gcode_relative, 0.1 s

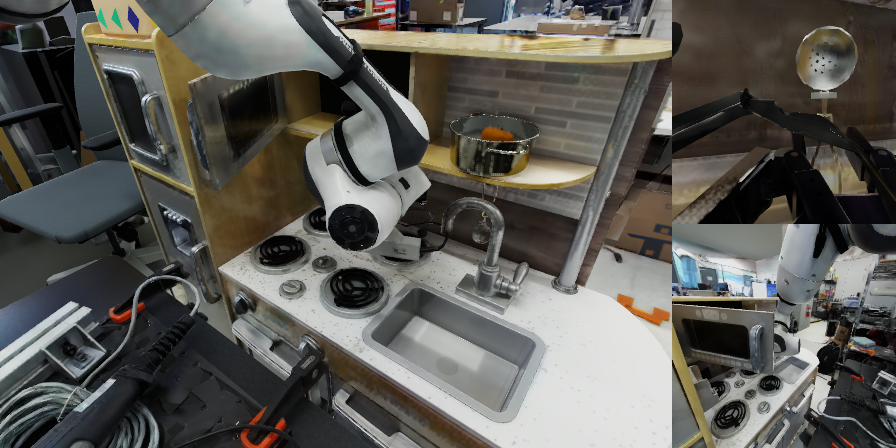R 818 80 136, 89 36 -29, -38 93 0, 32. Camera 197 -310 509, 62 57 -54, 66 -75 -5

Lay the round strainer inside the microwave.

G91 G1 X-0.4 Y0.3 Z0.2 A0.0 B0.0 C0.0 S28.7
